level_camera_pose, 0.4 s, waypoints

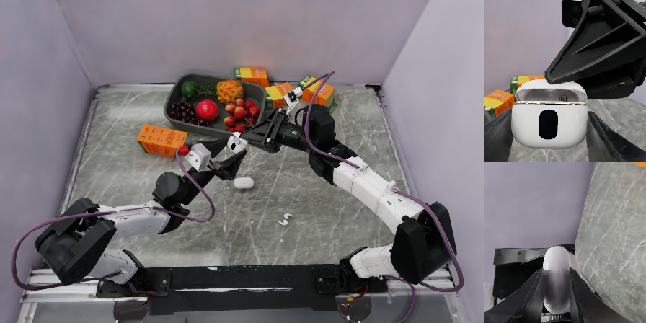R 19 667 497, -86 17 48, 32 92 23, 22. L -13 683 474, 67 -40 63, 68 -3 -74, 54. Camera 961, 1 85 53, 100 -1 0
R505667374414517548532592523022 L497671368567460563568497426054

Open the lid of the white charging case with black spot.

R506669376411503545501600494015 L497671368567461563569499427013
